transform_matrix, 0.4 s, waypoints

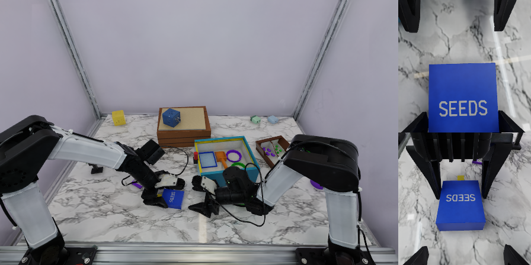R 192 10 32, 16 89 -42, 98 -18 0, 72. L 204 108 21, -7 -51 -86, -99 16 -1, 71. Camera -180 1 658, 76 -1 -64, 0 -100 1
right matrix: 0.073 0.984 0.163 0.192 0.409 -0.178 0.895 0.010 0.910 0.002 -0.415 0.032; gripper: 0.072
left matrix: -0.140 -0.987 -0.074 0.204 -0.846 0.158 -0.509 0.108 0.514 -0.009 -0.858 0.021; gripper: 0.071

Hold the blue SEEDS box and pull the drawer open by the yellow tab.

right matrix: 0.065 0.985 0.157 0.191 0.384 -0.171 0.908 0.013 0.921 0.001 -0.389 0.039; gripper: 0.071
left matrix: -0.145 -0.987 -0.068 0.199 -0.846 0.159 -0.508 0.132 0.512 -0.016 -0.859 0.047; gripper: 0.073
